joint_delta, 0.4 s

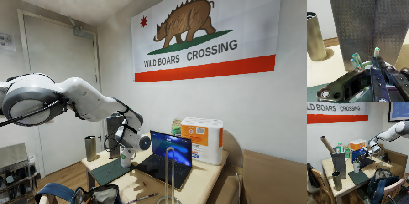R joints -32 46 28 -97 66 123 49, 711 102 200, 29 90 -33, 95 -32 -4, 5. Camera 211 -619 582, 75 66 -12, 66 -75 -2

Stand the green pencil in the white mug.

R500509504517505497488496
